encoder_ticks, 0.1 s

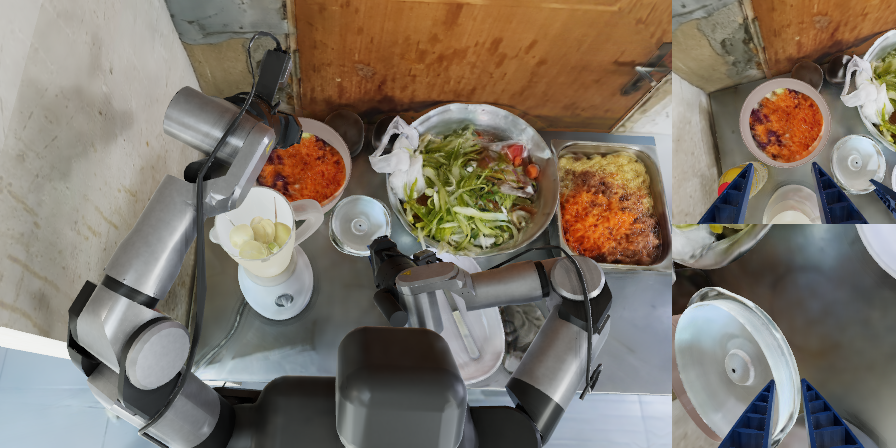R joints -88 -57 88 -133 -37 70 97, 388 -31 134, 58 25 -78, -76 -18 -62, 20. L joints 15 163 38 -75 -34 -61 -101, 505 161 491, 58 -10 -81, -24 -97 -4, 44. Camera 47 52 1261, 34 0 -94, 3 -100 1
1050,1402,3053,534,1629,2842,3154,20,2216,3897,2483,1199,1663,1348,899,44

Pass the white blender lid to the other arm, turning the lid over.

1076,1254,3032,537,1721,2609,3051,0,2215,3880,2500,1162,1658,1357,858,44
